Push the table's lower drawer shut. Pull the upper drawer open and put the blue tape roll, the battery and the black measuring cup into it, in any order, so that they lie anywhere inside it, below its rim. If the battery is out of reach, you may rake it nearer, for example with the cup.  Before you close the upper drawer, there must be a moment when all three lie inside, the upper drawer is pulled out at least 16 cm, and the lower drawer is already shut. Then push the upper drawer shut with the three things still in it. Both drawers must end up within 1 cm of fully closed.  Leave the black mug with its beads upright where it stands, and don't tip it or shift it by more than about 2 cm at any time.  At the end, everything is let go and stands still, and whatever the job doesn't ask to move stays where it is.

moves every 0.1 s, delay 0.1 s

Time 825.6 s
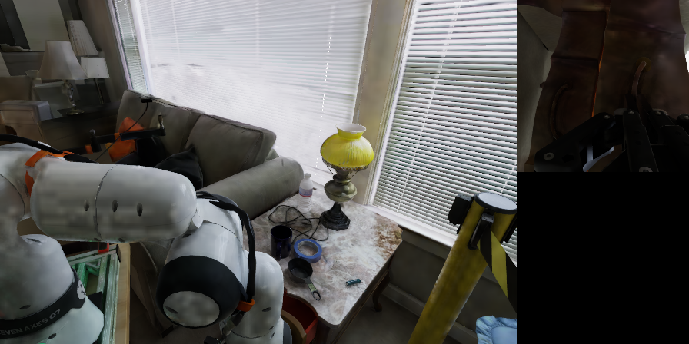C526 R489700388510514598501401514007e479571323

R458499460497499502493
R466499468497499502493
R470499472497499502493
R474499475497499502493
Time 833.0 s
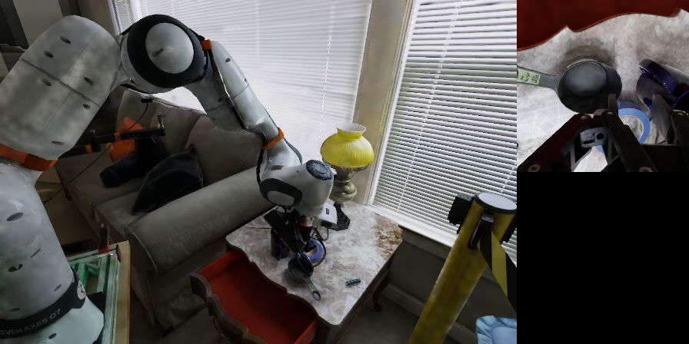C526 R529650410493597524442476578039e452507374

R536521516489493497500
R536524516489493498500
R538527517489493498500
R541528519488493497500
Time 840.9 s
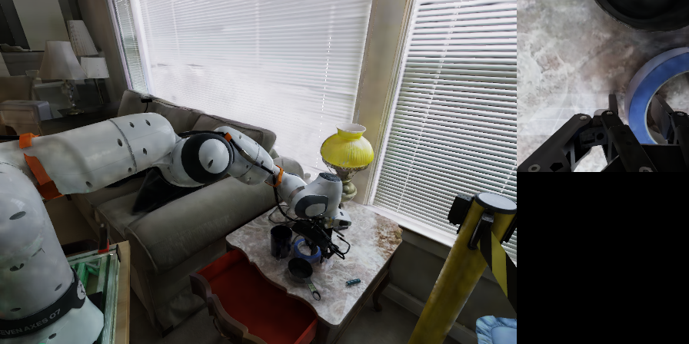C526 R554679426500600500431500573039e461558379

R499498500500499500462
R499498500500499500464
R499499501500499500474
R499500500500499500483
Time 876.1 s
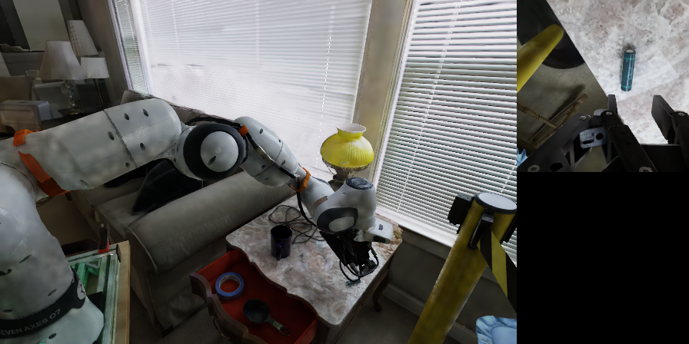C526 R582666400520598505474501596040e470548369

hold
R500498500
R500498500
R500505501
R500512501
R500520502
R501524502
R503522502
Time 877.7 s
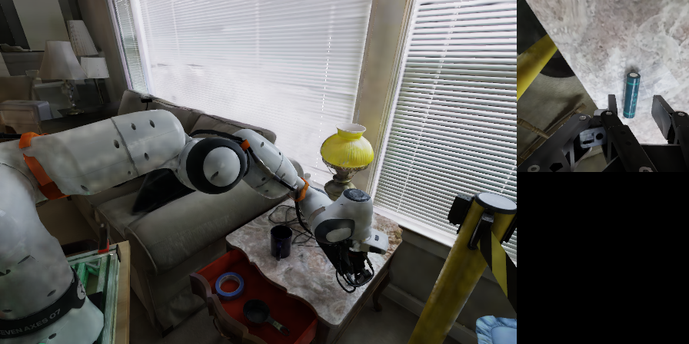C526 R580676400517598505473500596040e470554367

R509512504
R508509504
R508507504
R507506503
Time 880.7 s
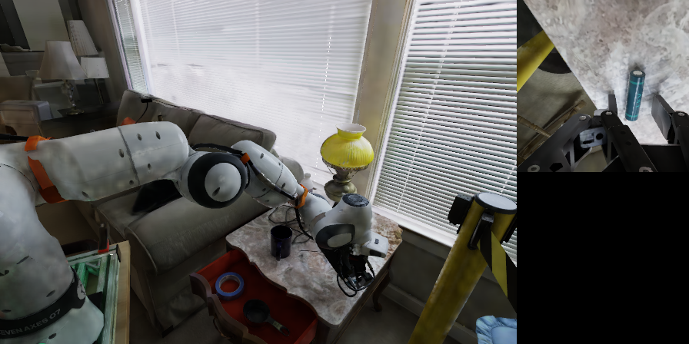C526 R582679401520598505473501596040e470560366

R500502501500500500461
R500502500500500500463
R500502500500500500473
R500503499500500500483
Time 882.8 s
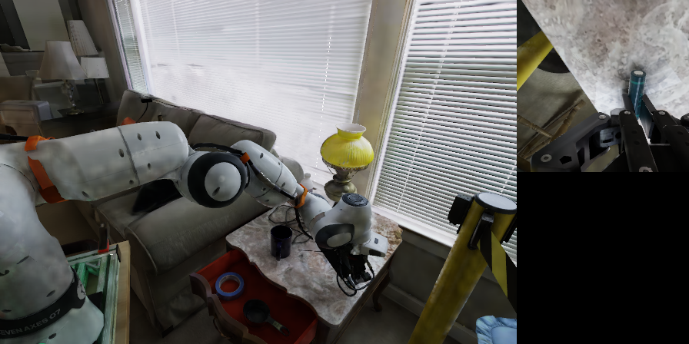C526 R582679401520598505473501596013e470558366

R472460503500493501490
R457462507501489502490
R443470511502487503490
R448478510502490503490
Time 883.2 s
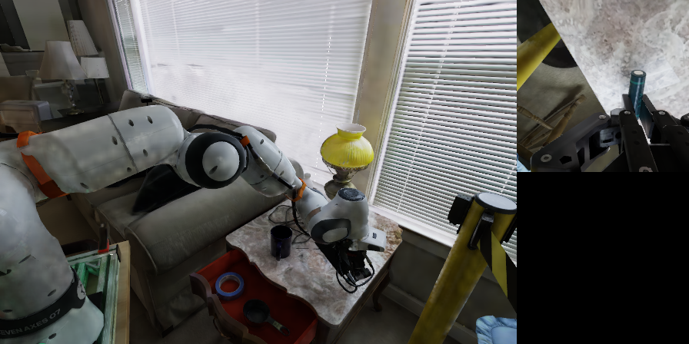C526 R577673400522597505466503594013e469548369

R445482508502489503490
R444482508502488502490
R441482508502487502490
R452481507502490502490
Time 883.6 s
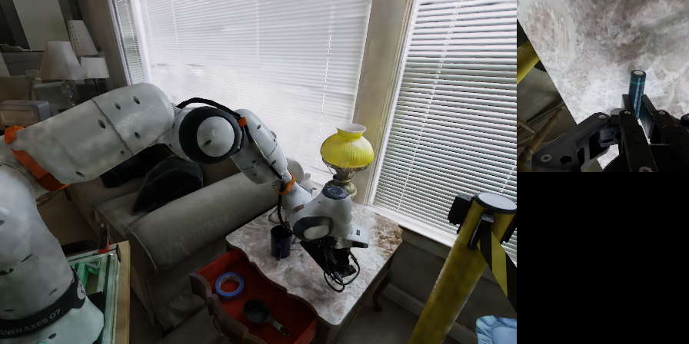C526 R564673402520598507456503590013e466537372

R452480507502489502490
R451480508503488501490
R446480508503487501490
R456481507503490501490
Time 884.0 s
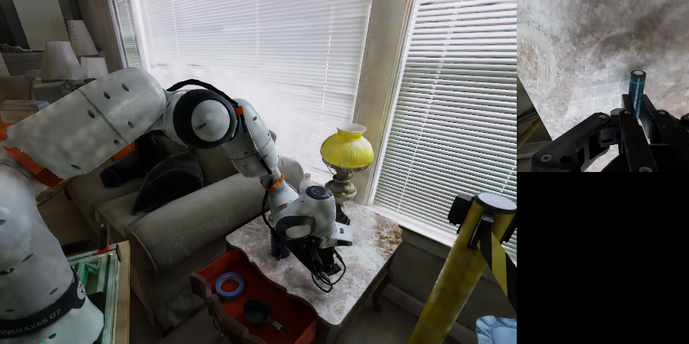C526 R551673403518598508447503585013e464529373

R455480506503489501490
R455480506503488501490
R450480506503487501490
R460480505502490501490
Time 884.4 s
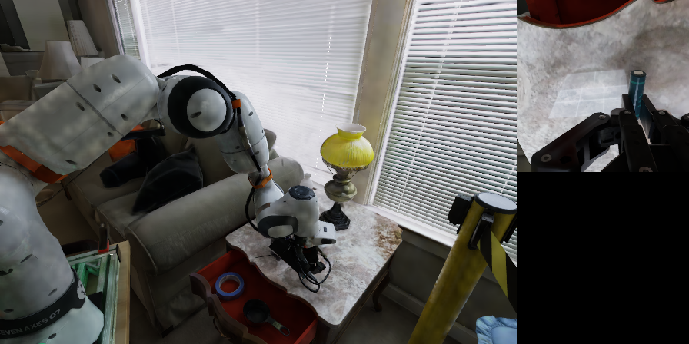C526 R539673404516598511438502578013e463523372

R459480505502490501490
R458480505502489500490e496469484
R453481506503487500490e497469482
R462482504502489500490
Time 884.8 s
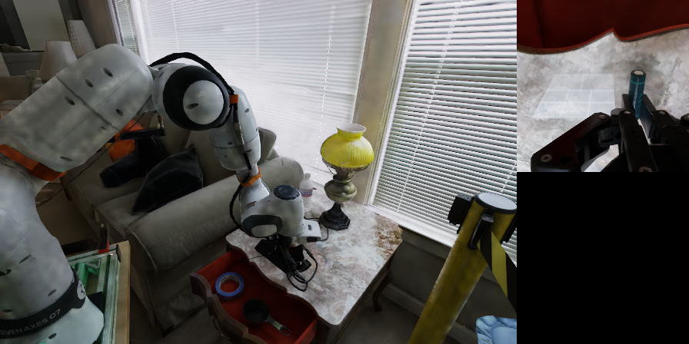C526 R526673405515598513431501572013e462518370

R462481502502489500490
R461481503501488500490
R455481504502486500490
R465482503501489499490
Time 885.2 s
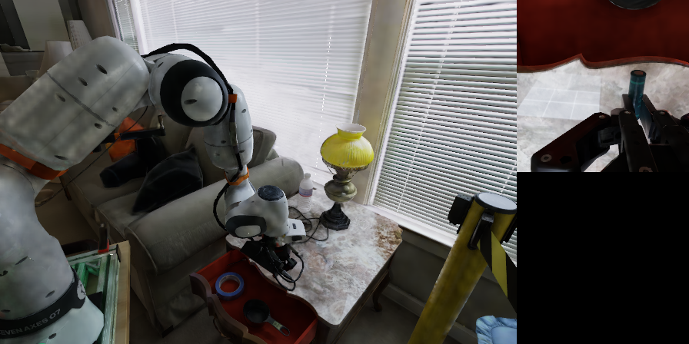C526 R514672406513598514424500565013e462515368

R464485503501488499490
R463489503501488499490
R458493504501486499490
R469492502501489500490
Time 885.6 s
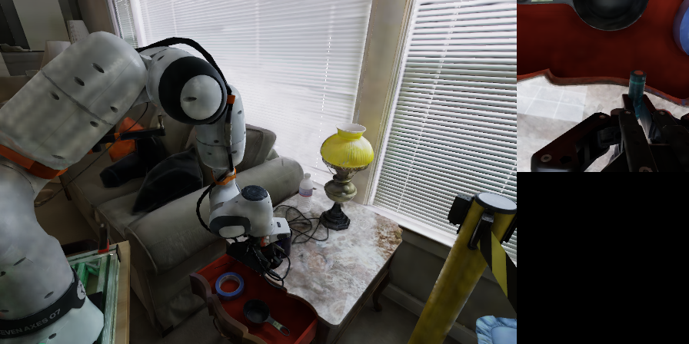C526 R502673407511598516417500556013e462514367

R480505501501492499490
R490517501501494499490
R493530502502495499490
R497527502502496499490
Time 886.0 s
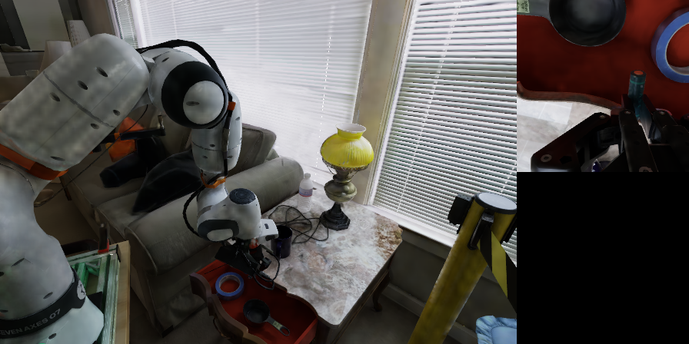C526 R494677406509598516414500551013e463516367

R503533505502497499490
R508537507502498498490
R511542509502498498490
R512533509502499498490
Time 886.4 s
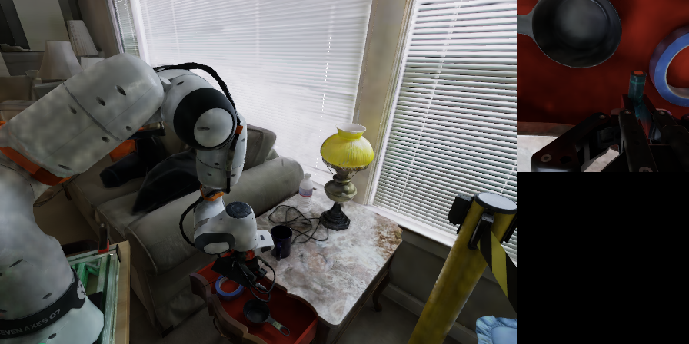C526 R492688405509598516413500550013e467526368

R512535508502499498490
R513536507502499498490
R514532507502498498490
R514529506502498498490
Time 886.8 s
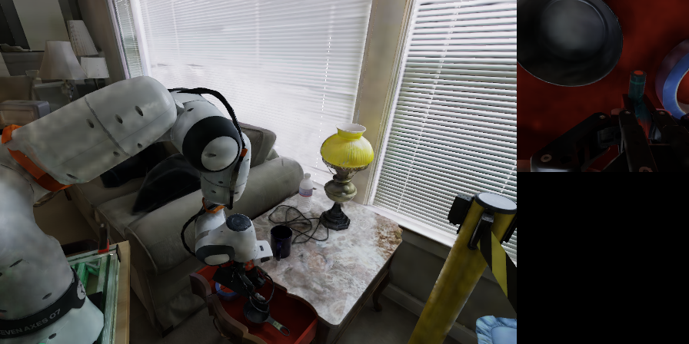C526 R491699406508598516413499550013e469536369

R514521505502499497490
R514513505501499497490
R513506505501499498516
R513501505501498498516
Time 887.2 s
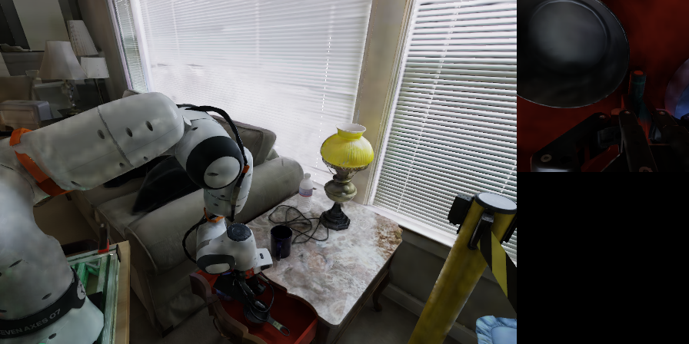C526 R492705406509598517414499550013e470543368

R512497505501498498516
R511496504501498498507
R510496504
R510497504
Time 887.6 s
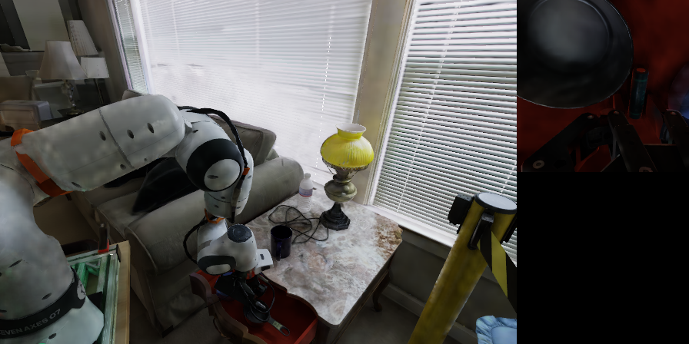C526 R492705407509598517413499550029e470544368

R509497503
R506498502
R503499500
hold
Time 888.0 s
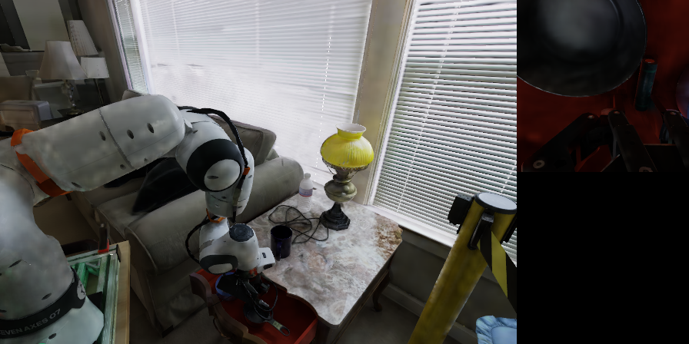C526 R495705407510598518413501549028e470544368

hold
R498480501
R498460501
R497441500
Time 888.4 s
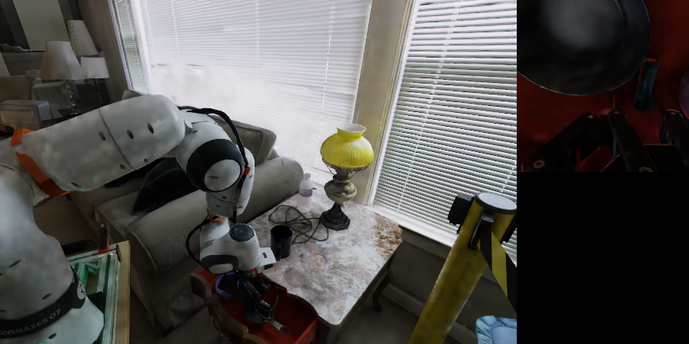C526 R496703408511598518412501548028e470541368

R494427497
R488421490499501502493
R484419485499501502493
R476423476499502503473
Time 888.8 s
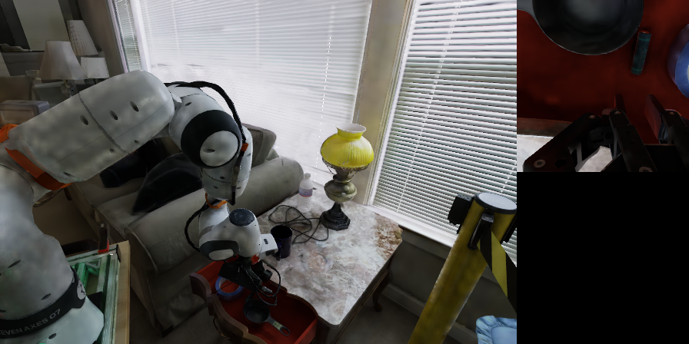C526 R497686409513597520412502547021e468527365

R468429466498502504479
R470449469498502504482
R476467476498502504492
R483481485498502503500
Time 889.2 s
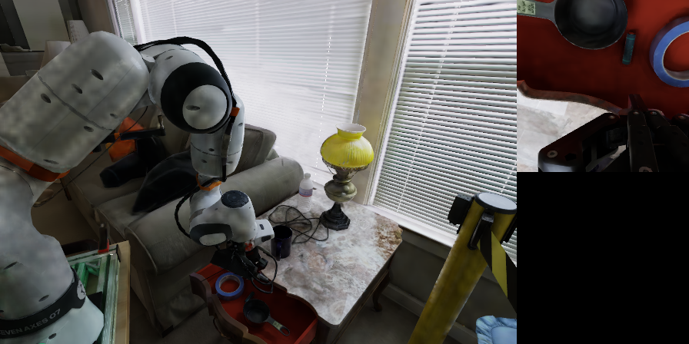C526 R492670402512597519412502547000e465512361

R487490492499502503500
R490493495499502503500
R492493497499502503500e492489502
R494493497499502502500
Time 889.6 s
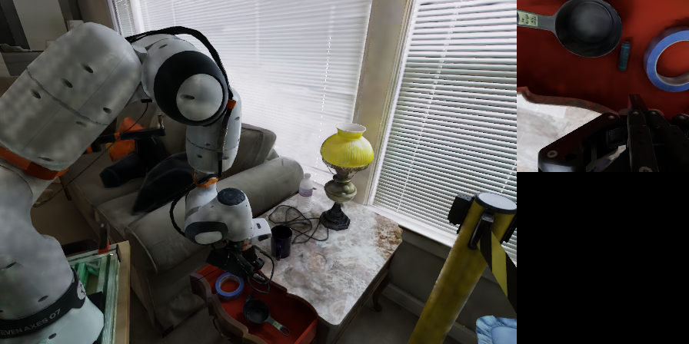C526 R490669401511598518412501548000e464509360

R497494498
R499496498
hold
hold
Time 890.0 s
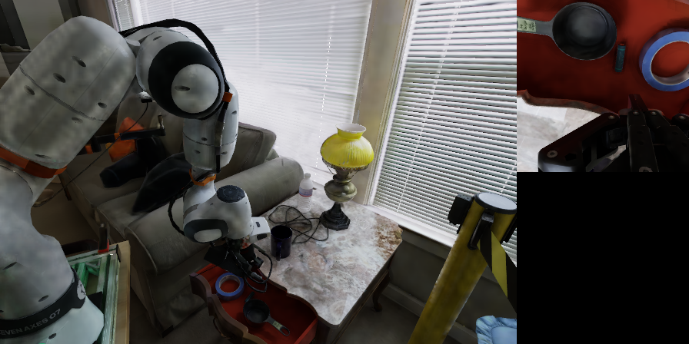C526 R489667400510598518413500549000e462507360

R500502500
R500502500
R501502501
R501502501
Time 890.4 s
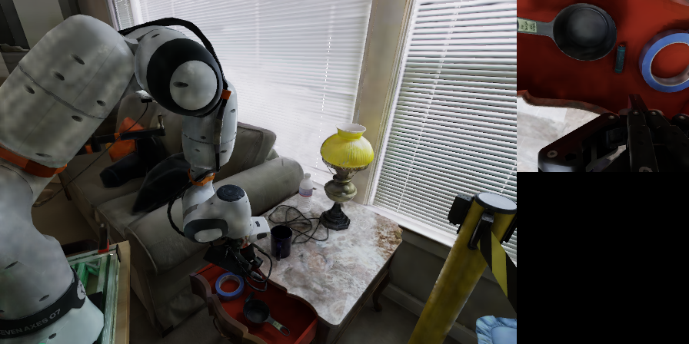C526 R489667400510598517413500549000e462506360

R501502501
R501502501
R501502501
R501502501
R501502501
R501502501
R501502501
R501502501
R501502501
R501502501
R501502498e503502498
R501505490499501502500e504502496
R499509478497501504500e505502493
R497513464495502507500e508503488
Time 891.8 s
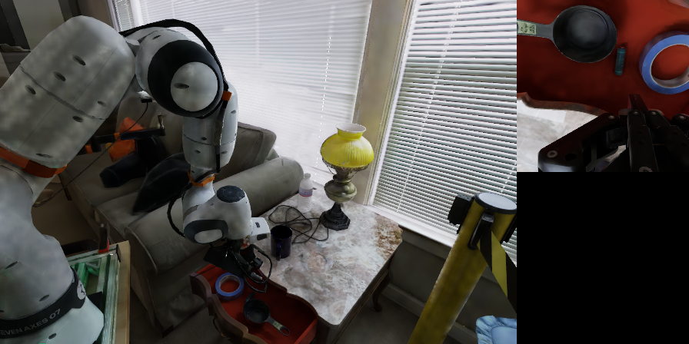C526 R489669398509598516413500549000e463507359

R494516452494502510500e510503484
R489518444495502512500e512503480
R483518440496503515500e513504476
R475518440498503517500e513504474
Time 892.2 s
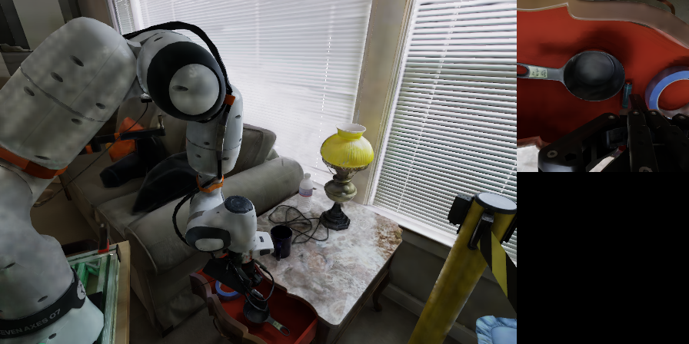C526 R486674383498600510415493552000e465508356

R469516444501504518500e512504474
R464513452505505518500e512504473
R462510462509506517500e511504472
R463507473513506515500e511505471
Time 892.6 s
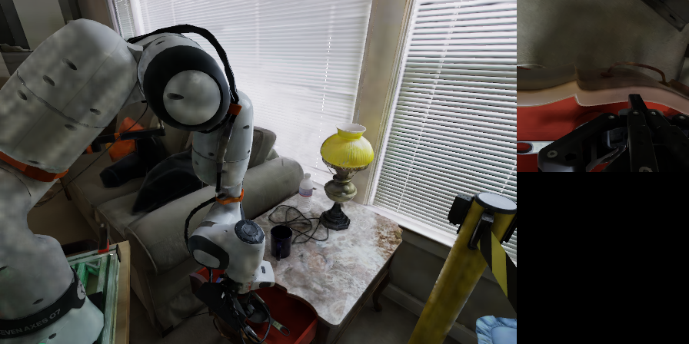C526 R476679365479597511421477557000e469509348

R467504482516507513500e510505470
R472502491518508510500e509505470
R479500499519509506500e508505470
R486498504520510503500e507505472
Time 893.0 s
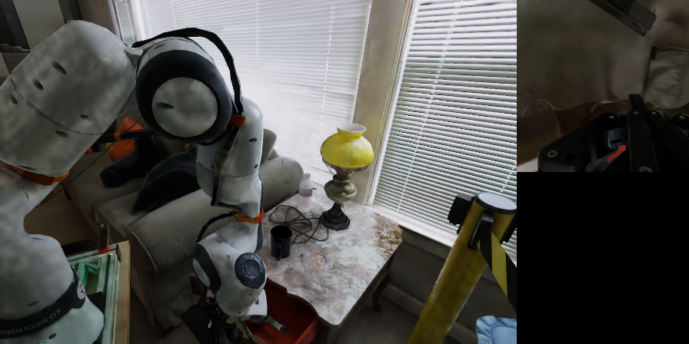C526 R466680359468591527430458559000e472511340

R492497508519510500500e506504474
R498496509517510497500e505504477
R502496510514509496500e504503480
R504497509512507495500e503503484
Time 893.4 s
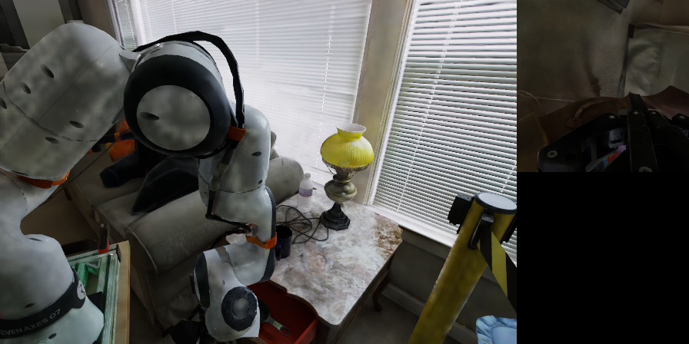C526 R463679361471585545437448558000e473512334

R504498508508505496500e502502489
R503499506505503497500e501501493
R502499505503501497500
R502499504503501498500
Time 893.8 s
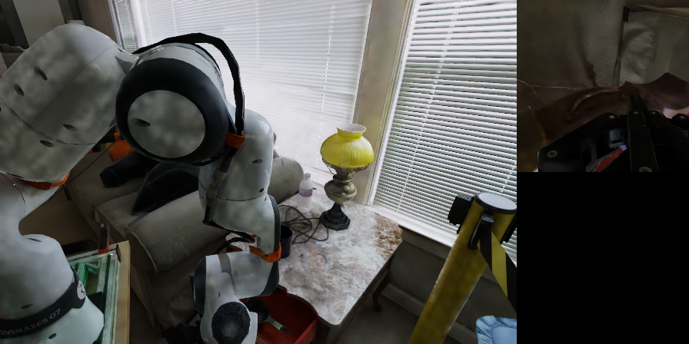C526 R464679362474583550438446557000e474512331

R502499504503501498500
R501499503
hold
hold
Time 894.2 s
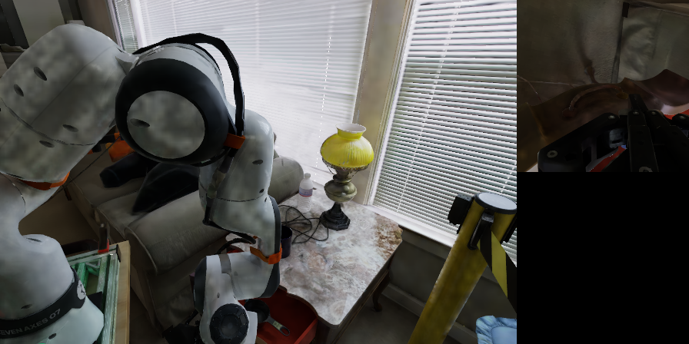C526 R465679362476582552437446556000e474512331

hold
hold
hold
hold
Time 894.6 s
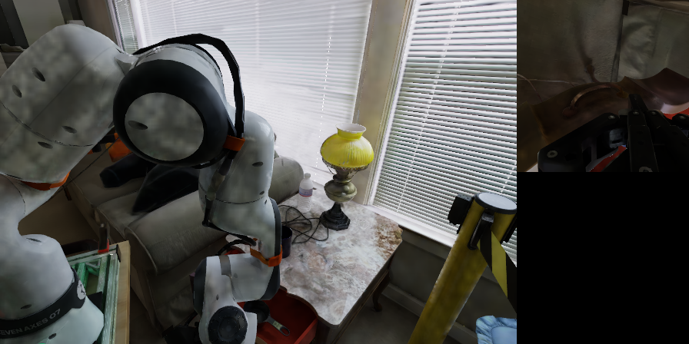C526 R465679363476582553437446556000e474512330

hold
hold
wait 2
R500515500
R501530501
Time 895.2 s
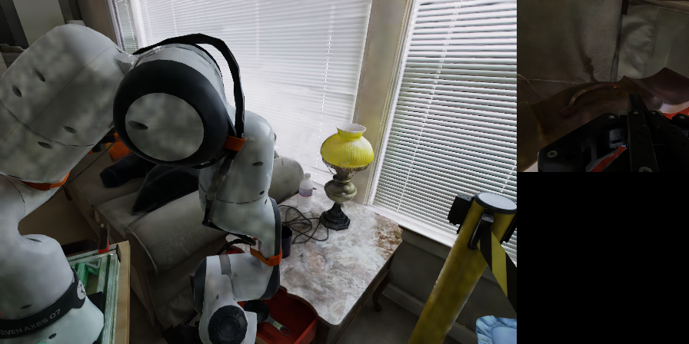C526 R465679363476582553437446556000e475514330

R501544501
R500539500
R507540505
R515538509
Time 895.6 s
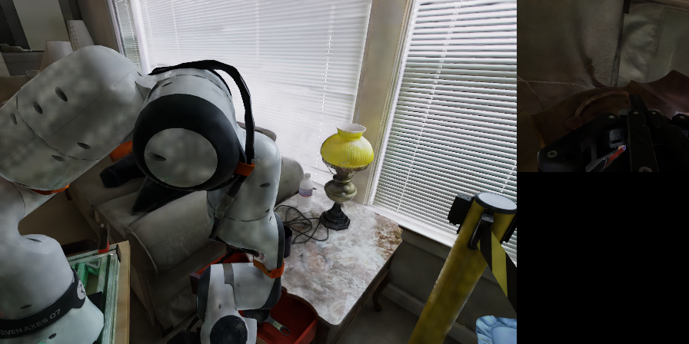C526 R464688365476580554438444555000e478522330

R527528517499500497500
R533519525501500496500
R535511531504501493500
R537507533506502491500
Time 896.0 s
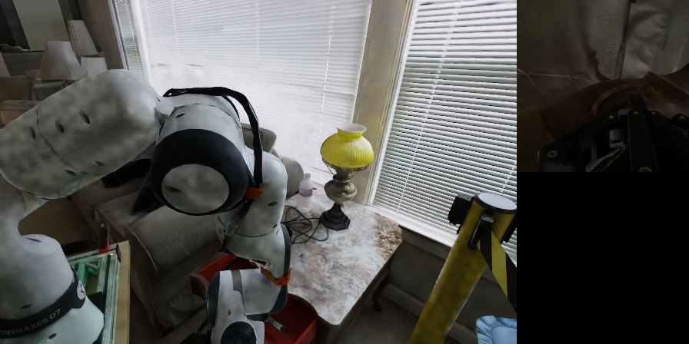C526 R472694371479580557437445554000e480529331

R533505530507503491500
R536503532509503490500
R538503534511504489500
R534502530511503490500
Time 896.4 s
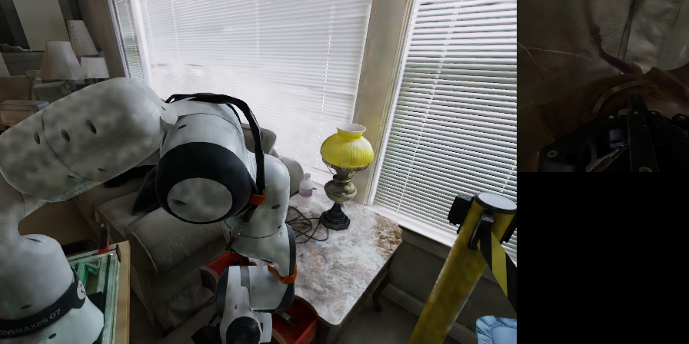C526 R480694379487577562433447552000e480532330

R536502532512504490500
R538501534513504489500
R535501531511503490500
R537501533512503489500
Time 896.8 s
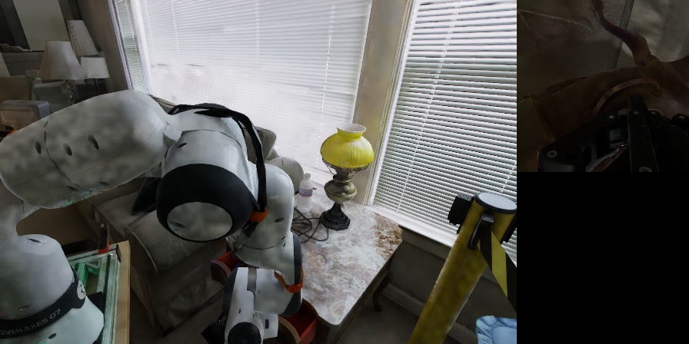C526 R489695388497571571430448549000e481536328

R539501535512504488500
R535501532511504490500
R535501532509503492500
R533501530506502495500
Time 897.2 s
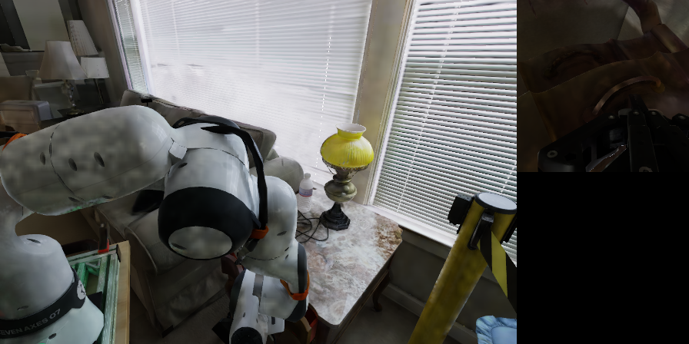C526 R498695396505563577427450546000e482541327

R531501528504501496500
R524500523503500498500
R519501521
R515502519
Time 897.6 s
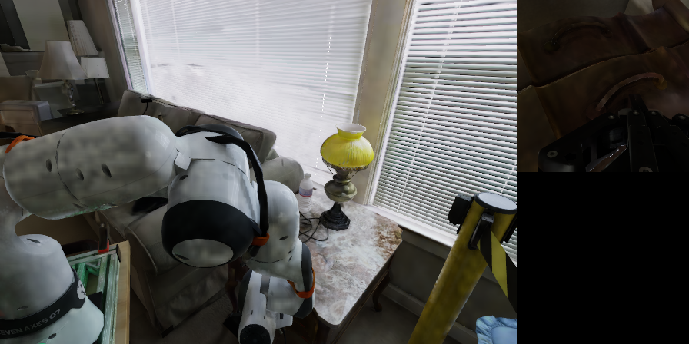C526 R505694402509560579425451545000e482544328

R512502518
R509503515
R507503513
R506503512
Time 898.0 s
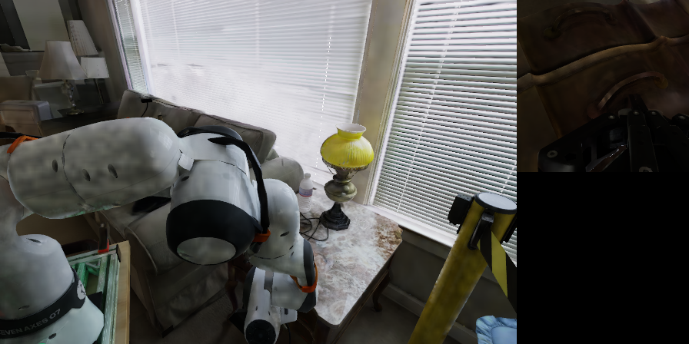C526 R509694405509560580425451545000e482545330

R506503512
R506503512
R507502513
R507502513
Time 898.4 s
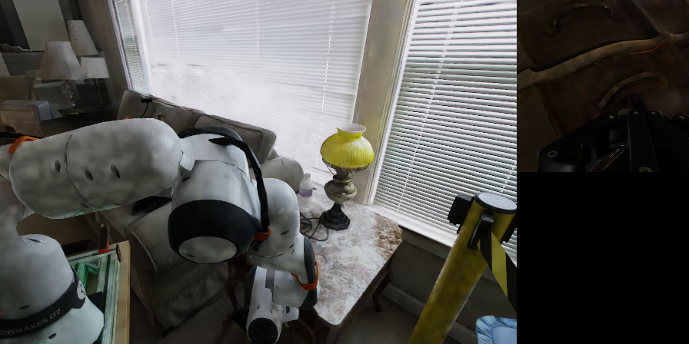C526 R509694406509560580426451545000e482546330

R507502513
R507502513
R507502513
R507502513
R507502513
R507502513
R507502513
R507502513
R509502515
R511502517
R513502519
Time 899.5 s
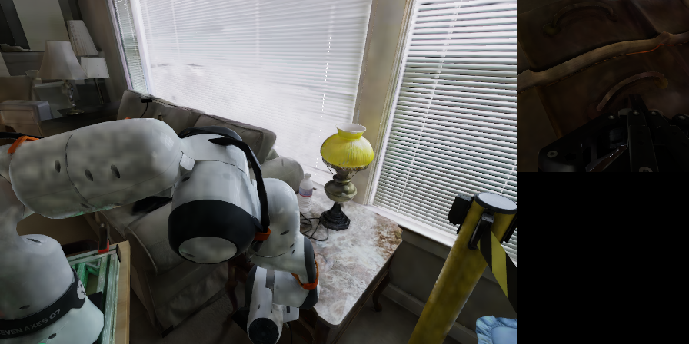C526 R510695406509560580426450545000e482546331

R514502519
R514501520
R514501520
R514500520
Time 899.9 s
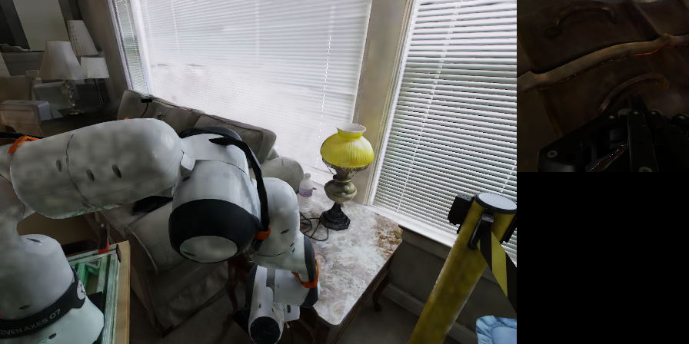C526 R510695406508561579426450545000e482546331

R514500520
R513499520
R513499520
R513499520
R513499520
R505495508501499500514
R497490496
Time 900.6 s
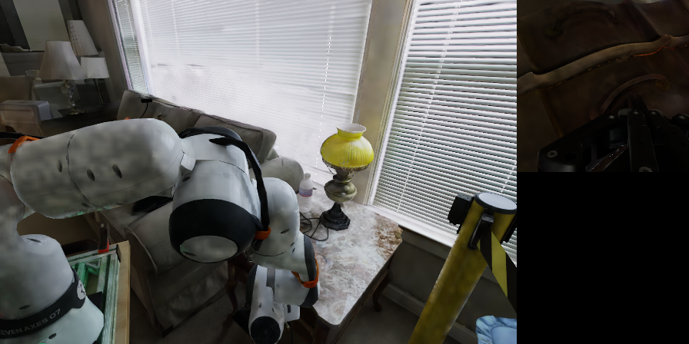C526 R510695406508561579426450545002e482546331

R493488491
R487472482501499499522
R479458474501499500520
R474444471500499500540
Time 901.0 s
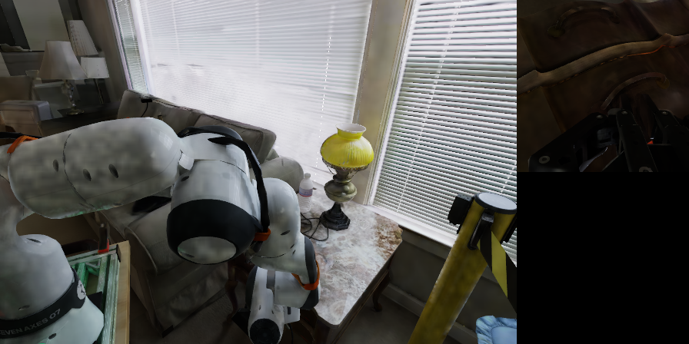C526 R509693402509560579426451546026e482542328

R472434470500498500540
R476446479500498500535
R479461487500498500526
R483477495500498501517
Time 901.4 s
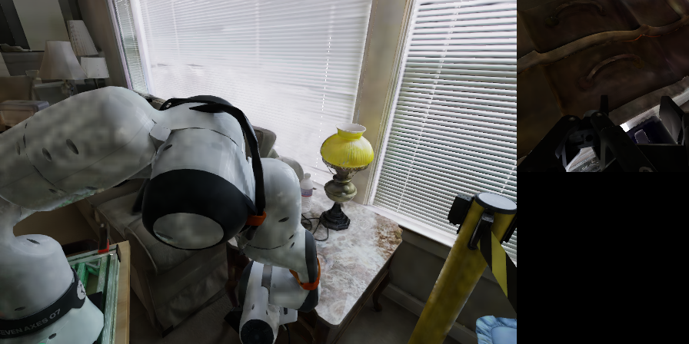C526 R506679395510560579426451546063e480531322

R484487500500498501507
R487492501
R490493501
R493494500
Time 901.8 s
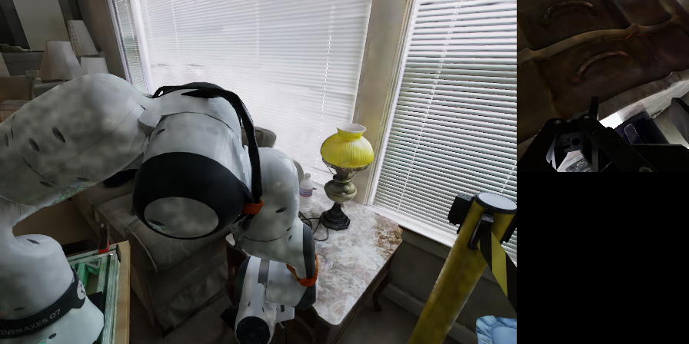C526 R503678395508560580426450545070e479527322

R497494499
R499496499
hold
hold
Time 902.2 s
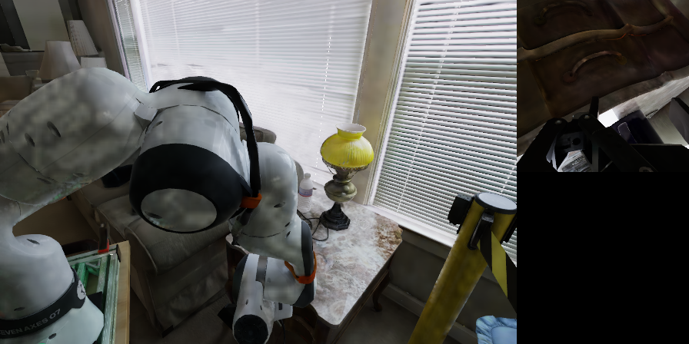C526 R502676395508560580426450545070e479526322

R500502499
R500503499
R500503499
R501502500
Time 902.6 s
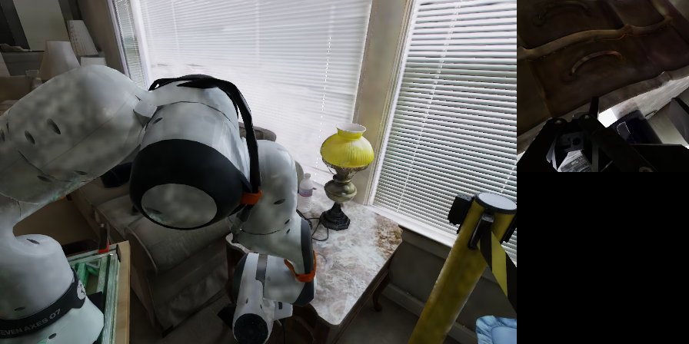C526 R502676395508560580425451545070e479525322

R501502500
hold
hold
hold
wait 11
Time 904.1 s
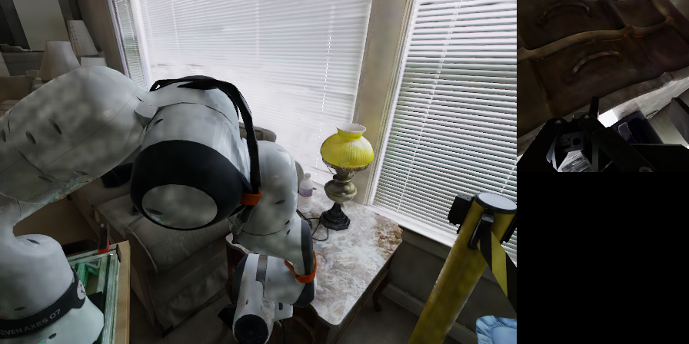C526 R502676395508560580426450545070e479525323

hold
hold
hold
hold
